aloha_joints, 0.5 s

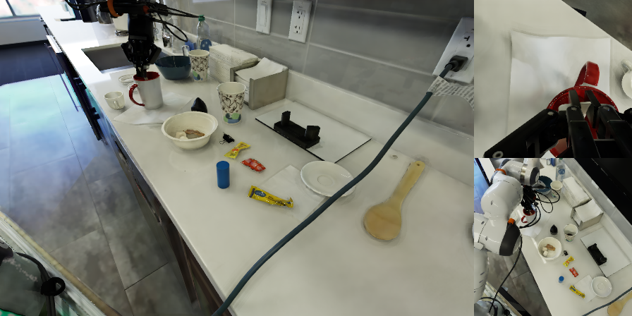R joints 9 40 20 -77 -9 92 14, 565 253 128, -39 -11 -91, -27 96 0, 9. Camera 80 -399 393, 66 40 -64, 51 -86 0
[0.152, 0.699, 0.346, -1.338, -0.149, 1.601, 0.252, 0.10]

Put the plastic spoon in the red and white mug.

[0.152, 0.699, 0.347, -1.338, -0.149, 1.599, 0.252, 0.50]
